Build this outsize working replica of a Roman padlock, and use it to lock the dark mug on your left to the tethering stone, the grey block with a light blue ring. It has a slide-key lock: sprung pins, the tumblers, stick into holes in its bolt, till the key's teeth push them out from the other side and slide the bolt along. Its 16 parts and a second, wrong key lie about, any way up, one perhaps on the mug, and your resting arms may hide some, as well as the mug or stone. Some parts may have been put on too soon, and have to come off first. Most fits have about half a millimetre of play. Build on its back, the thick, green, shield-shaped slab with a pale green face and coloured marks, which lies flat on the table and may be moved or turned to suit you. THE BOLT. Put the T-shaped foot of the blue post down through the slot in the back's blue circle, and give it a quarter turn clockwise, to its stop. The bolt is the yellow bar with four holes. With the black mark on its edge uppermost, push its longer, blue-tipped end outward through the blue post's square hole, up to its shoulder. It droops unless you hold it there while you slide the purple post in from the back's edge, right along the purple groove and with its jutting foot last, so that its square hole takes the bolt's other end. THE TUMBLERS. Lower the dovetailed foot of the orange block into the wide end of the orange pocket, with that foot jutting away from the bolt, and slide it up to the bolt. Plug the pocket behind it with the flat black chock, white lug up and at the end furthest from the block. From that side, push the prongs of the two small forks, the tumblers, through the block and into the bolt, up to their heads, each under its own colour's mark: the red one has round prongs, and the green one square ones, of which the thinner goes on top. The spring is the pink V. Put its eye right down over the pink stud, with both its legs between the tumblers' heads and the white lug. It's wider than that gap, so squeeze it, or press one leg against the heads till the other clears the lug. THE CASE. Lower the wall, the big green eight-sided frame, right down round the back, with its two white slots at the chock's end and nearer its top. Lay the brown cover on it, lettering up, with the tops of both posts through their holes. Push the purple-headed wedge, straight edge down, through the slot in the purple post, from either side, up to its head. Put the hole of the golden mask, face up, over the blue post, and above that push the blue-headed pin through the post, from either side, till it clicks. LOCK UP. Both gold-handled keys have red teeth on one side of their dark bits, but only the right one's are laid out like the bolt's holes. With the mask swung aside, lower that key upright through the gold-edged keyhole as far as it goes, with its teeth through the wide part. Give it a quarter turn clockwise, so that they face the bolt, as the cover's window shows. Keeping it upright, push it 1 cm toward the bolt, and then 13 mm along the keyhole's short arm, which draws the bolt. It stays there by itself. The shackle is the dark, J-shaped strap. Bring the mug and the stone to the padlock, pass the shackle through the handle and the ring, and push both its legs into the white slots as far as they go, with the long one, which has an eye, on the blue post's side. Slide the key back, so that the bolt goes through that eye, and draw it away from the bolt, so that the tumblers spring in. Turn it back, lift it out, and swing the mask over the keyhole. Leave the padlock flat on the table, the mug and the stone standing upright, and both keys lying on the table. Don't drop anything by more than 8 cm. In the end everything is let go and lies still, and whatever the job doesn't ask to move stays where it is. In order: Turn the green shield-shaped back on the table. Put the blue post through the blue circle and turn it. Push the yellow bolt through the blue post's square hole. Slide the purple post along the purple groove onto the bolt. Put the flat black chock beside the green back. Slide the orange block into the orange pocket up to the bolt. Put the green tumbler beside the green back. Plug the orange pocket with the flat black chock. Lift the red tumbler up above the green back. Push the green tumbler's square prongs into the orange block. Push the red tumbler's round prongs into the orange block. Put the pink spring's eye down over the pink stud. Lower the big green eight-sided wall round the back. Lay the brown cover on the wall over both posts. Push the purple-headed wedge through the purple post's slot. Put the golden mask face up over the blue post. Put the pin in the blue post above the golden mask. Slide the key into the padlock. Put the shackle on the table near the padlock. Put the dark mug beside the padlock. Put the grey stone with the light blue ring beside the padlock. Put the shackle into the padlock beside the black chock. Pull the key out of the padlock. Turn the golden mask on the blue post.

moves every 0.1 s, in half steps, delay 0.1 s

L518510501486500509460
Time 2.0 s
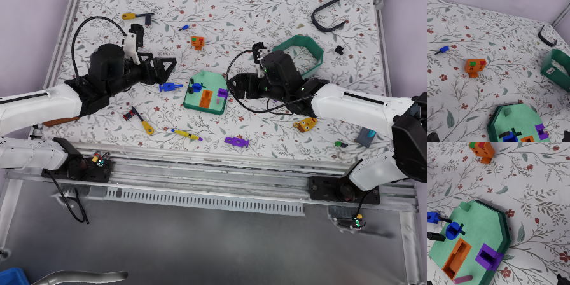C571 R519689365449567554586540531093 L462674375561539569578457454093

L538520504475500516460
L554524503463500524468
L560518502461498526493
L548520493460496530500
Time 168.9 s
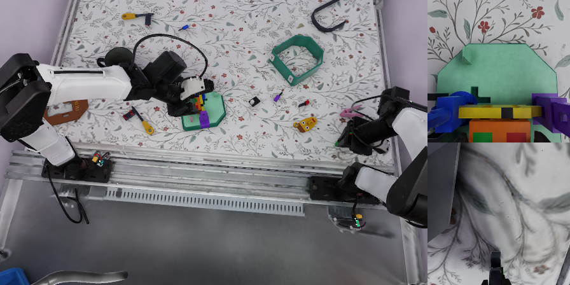C571 R595710322475597505479500402010 L483701351555583510517500402050

L480402497502498498500
L498380496
L538402504502488496500
L569432512504478496500
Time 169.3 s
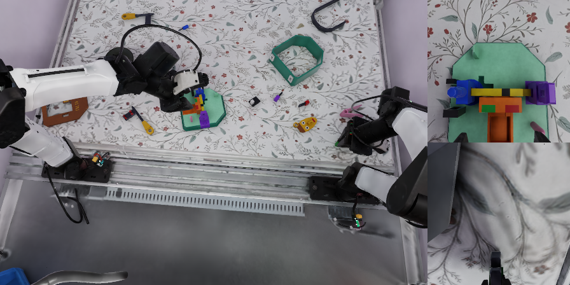C571 R595710322475597505479500402010 L482687352556582513519502402050

L573472510502472498500
L583504509502466498500
L585516517504460494500
L589510521507458488500
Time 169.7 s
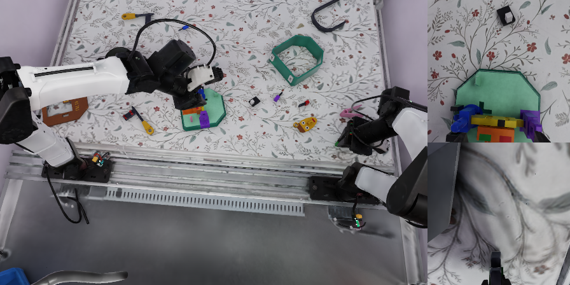C571 R595710322475597505479500402010 L491688350552583519528504404050

L601502520509458477493
L609496520510456471493
L605492518510458469495
L601490514510462467500
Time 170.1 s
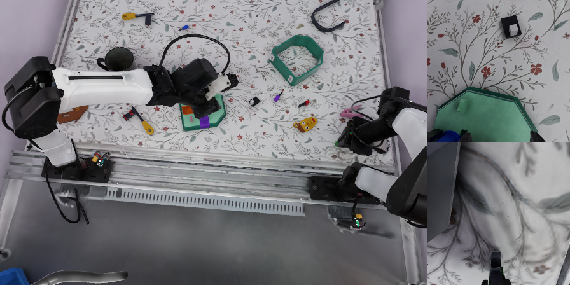C571 R595710322475597505479500402010 L503695349551581528543505410043

L591486515510464467500
L581482515508468469500
L573480516508472471500
L563480518507478476500
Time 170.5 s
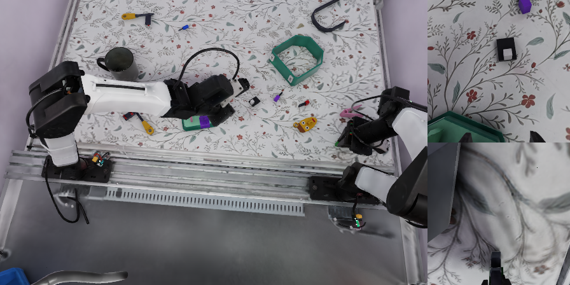C571 R595710322475597505479500402010 L512698349552577536553504415043

L555480521507484478500
L547480521505488480500
L545480519505490482500
L543480517505490484500
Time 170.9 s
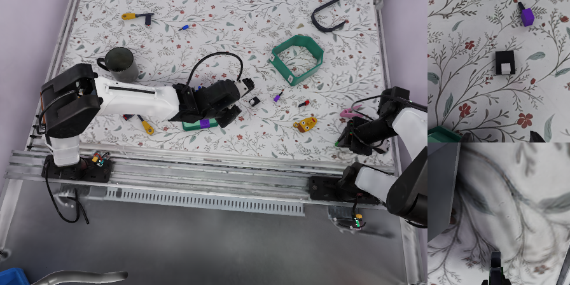C571 R595710322475597505479500402010 L515700350553575539557503418043

L543482517505492484500
L543482515503492484500
L537480512503494486500
L535476510503494486500
